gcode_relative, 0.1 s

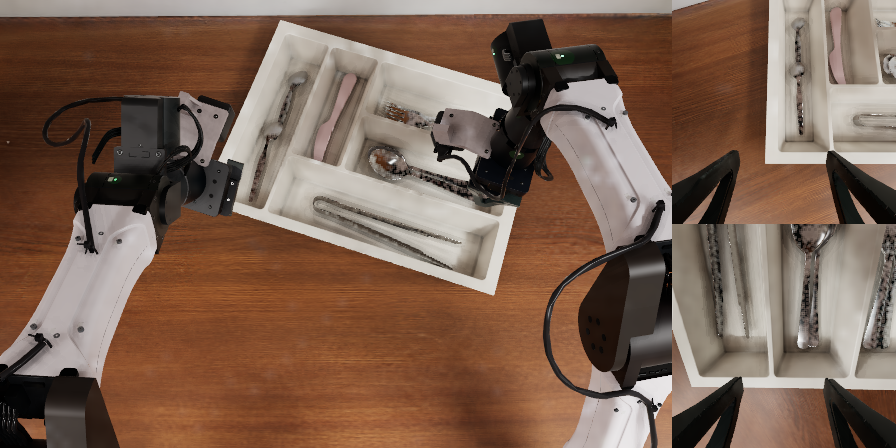R 405 -180 120, -1 6 -100, 93 -36 -4, 63. L 416 191 137, 52 -20 -83, -34 -94 1, 70. Camera 59 51 903, 34 -3 -94, -2 -100 2

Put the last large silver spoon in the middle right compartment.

T1 G91 G1 X-3.8 Y-5.6 Z0.5 A0.0 B0.0 C0.2 S70.0
T2 G91 G1 X0.0 Y0.0 Z0.0 A0.0 B0.0 C0.0 S69.8
